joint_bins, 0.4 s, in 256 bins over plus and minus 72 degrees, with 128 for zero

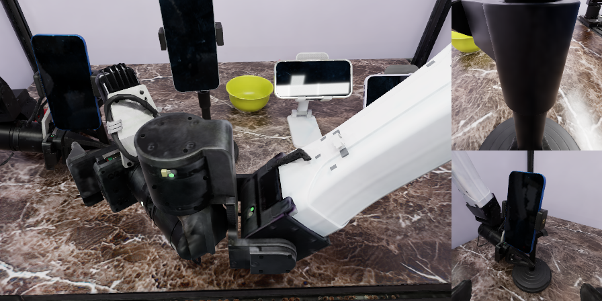R joints 91 128 80 45 51 2, 158 164 189, 80 59 -4, 59 -80 -2, 94. L joints 5 118 52 -27 75 93, 305 258 49, 6 -97 -24, -100 -6 0, 16. Camera -157 32 435, 75 -1 -66, -2 -100 -1

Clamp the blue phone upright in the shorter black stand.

128 128 127 128 127 128 255 128 129 129 126 128 129 0
